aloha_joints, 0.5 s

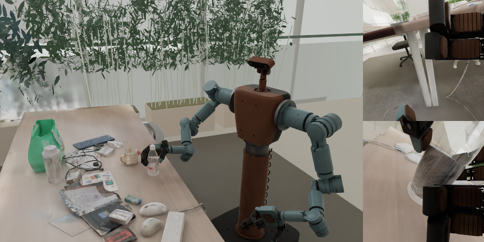R joints 138 -76 -7 60 -50 -80 -4, 584 -219 112, 36 79 -50, -86 49 14, 50, tips -70 -70 110, -85 -134 118, -60 -143 115, -14 -82 62, 5 -92 53. L joints -81 -75 -124 77 -77 -106 -1, 364 363 -104, 82 33 -47, 33 -94 -9, 147, tips -81 47 121, -118 210 87, -92 222 82, -12 82 61, 8 92 53. Torso joints 54. Base. Camera 1380 1143 927, -55 -76 -34, -81 59 0
[-1.409, -1.303, -2.172, 1.350, -1.351, -1.854, -0.021, 1.00, -0.081, 0.047, 0.121, -0.118, 0.210, 0.087, -0.092, 0.222, 0.082, -0.012, 0.082, 0.061, 0.008, 0.092, 0.053, 2.408, -1.333, -0.117, 1.040, -0.870, -1.391, -0.076, 0.35, -0.070, -0.070, 0.110, -0.085, -0.134, 0.118, -0.060, -0.143, 0.115, -0.014, -0.082, 0.062, 0.005, -0.092, 0.053, 0.054, 0.000, 0.000, 0.000]

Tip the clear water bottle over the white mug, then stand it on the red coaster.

[-1.409, -1.303, -2.172, 1.350, -1.351, -1.854, -0.021, 1.00, -0.081, 0.047, 0.121, -0.118, 0.210, 0.087, -0.092, 0.222, 0.082, -0.012, 0.082, 0.061, 0.008, 0.092, 0.053, 2.420, -1.321, -0.101, 1.083, -0.864, -1.395, -0.111, 0.20, -0.070, -0.070, 0.110, -0.085, -0.134, 0.118, -0.060, -0.143, 0.115, -0.014, -0.082, 0.062, 0.005, -0.092, 0.053, 0.054, 0.000, 0.000, 0.000]
